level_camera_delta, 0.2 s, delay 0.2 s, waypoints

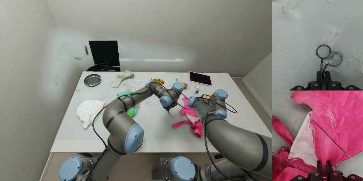R 560 896 436, -1 100 0, 67 0 74, 9. L 300 908 504, 0 100 0, 97 0 24, 8. Camera 976, 1 79 62, 100 -2 0

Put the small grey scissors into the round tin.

R501501500500500500491 L410450460500500499492
